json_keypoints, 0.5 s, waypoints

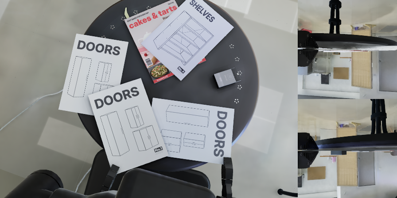R 212 -233 4, 98 19 -3, 3 0 100, 2. L 84 137 21, 99 -15 -6, 5 -1 100, 2. Camera 154 34 1048, 19 5 -98, 26 -97 0
{"right": {"points": [93.9, -256.1, 8.2, 211.2, -233.0, -6.8, 212.0, -233.0, 15.1]}, "left": {"points": [-34.9, 154.1, 27.9, 84.2, 136.4, 32.2, 83.0, 136.6, 10.3]}}

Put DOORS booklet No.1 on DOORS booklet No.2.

{"right": {"points": [93.9, -256.0, 8.4, 211.3, -233.0, -5.9, 212.0, -233.0, 14.1]}, "left": {"points": [-0.5, 230.1, 39.8, 115.1, 197.3, 46.4, 114.6, 197.4, 26.4]}}
